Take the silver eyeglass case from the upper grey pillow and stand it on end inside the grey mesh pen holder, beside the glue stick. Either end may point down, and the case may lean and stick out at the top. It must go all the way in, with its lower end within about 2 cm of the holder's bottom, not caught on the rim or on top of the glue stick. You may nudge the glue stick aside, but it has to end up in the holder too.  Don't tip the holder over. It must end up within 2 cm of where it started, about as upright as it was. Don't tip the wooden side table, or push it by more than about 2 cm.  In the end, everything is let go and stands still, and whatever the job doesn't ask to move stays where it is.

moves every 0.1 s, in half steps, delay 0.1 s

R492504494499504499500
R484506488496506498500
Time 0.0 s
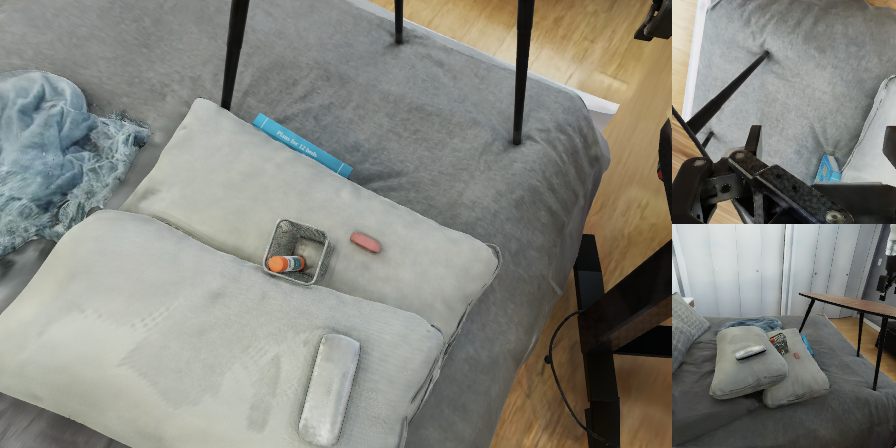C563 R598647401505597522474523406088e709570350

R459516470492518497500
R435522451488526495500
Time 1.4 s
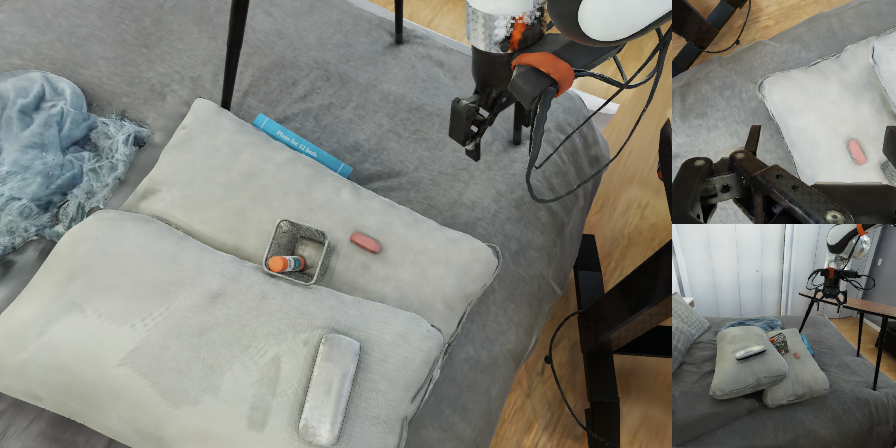C563 R550670363517596478419501442088e653571363

R360560395472556487500
R360564395472558487500
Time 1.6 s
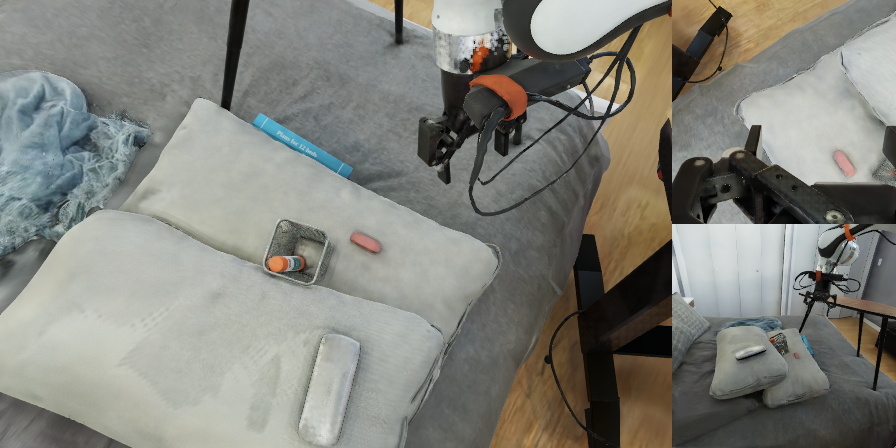C563 R539676353516593466410500457088e642576364

R361568394472558487500
R361572394472560490500
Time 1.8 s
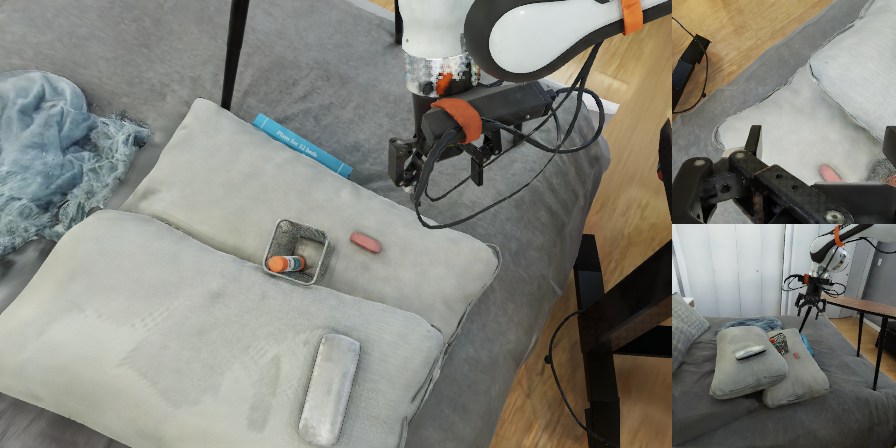C563 R530681345514590458405501469088e634581365

R365576392472560490500
R370578391472560490500
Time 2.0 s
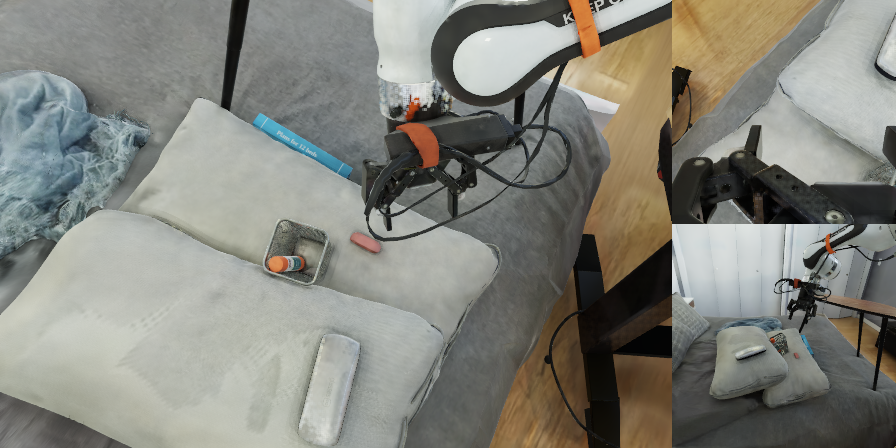C563 R521687337510586451401502483088e628587365

R377582390471558489500
R382586391471558489500
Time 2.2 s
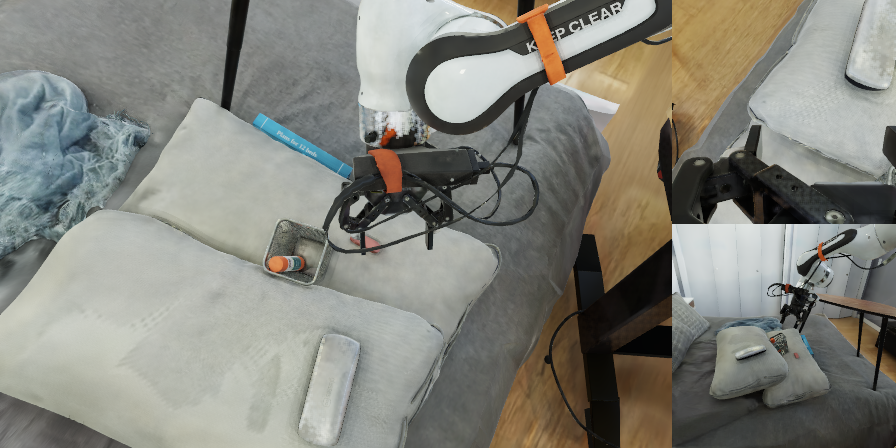C563 R513693329504583444400503497088e622593364

R395588398475552490500
R407588403479546492500
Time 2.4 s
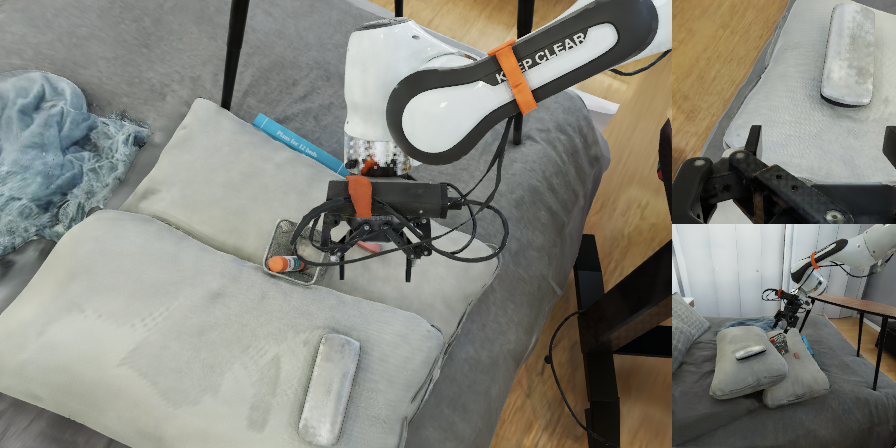C563 R506700321499579438401506510088e617599363

R426578418483534493500
R439568429488526495500
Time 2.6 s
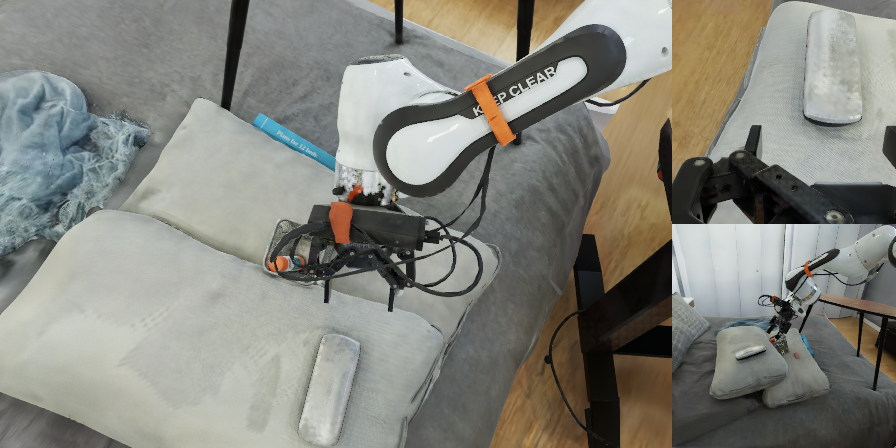C563 R501708315494576435402509520088e612605362

R453546451490518498500
R464528466494512500500
